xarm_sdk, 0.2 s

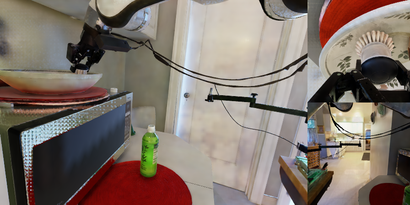R 901 6 402, 54 -11 -83, 13 99 -5, 55. Camera 440 497 428, 31 -93 -21, -94 -33 7
arm.set_servo_cartesian([900.5, 6.3, 401.8, -176.8, 33.4, 174.0])
arm.set_gripper_position(533)

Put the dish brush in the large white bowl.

arm.set_servo_cartesian([912.7, 12.4, 392.2, -180.2, 34.9, 171.6])
arm.set_gripper_position(137)
